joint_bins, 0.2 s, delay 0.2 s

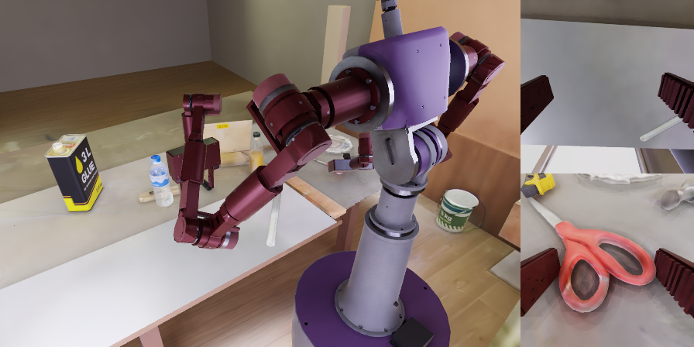R joints 134 -74 -155 -110 -28 108 87, 316 -239 16, 66 -44 -61, -55 -84 0, 79. L joints 34 67 -64 -111 -41 128 -42, 379 421 158, -1 2 -100, 3 -100 -2, 92. Camera -460 801 804, 67 -51 -55, -61 -79 0

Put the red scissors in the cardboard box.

118 127 135 123 118 126 120 174 128 128 128 128 128 128 128 255
